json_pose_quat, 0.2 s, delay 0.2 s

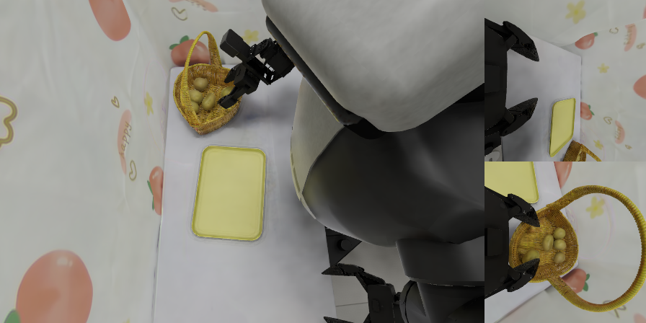R 227 -352 101, 61 -19 -77, -34 -94 -3, 83. L 27 263 115, 80 -12 -59, -14 -99 1, 92. Camera 207 134 808, -3 -32 -95, -99 10 0
{"right": {"position": [0.227, -0.352, 0.101], "rotation": [0.044, 0.927, -0.166, 0.334], "gripper": 0.083}, "left": {"position": [0.027, 0.263, 0.115], "rotation": [0.038, 0.888, -0.061, 0.454], "gripper": 0.092}}

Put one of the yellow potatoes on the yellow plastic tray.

{"right": {"position": [0.272, -0.375, 0.046], "rotation": [0.009, 0.933, -0.094, 0.348], "gripper": 0.082}}
